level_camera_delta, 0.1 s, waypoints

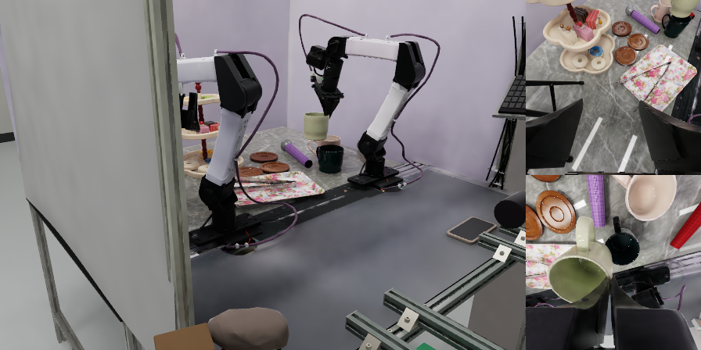R 223 375 1549, -13 95 29, 95 4 32, 5. L -228 333 1264, 37 35 86, 92 0 -39, 85. Camera 583, 0 36 93, 100 0 0

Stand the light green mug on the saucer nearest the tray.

R445518504508517500495 L499500500500500500501
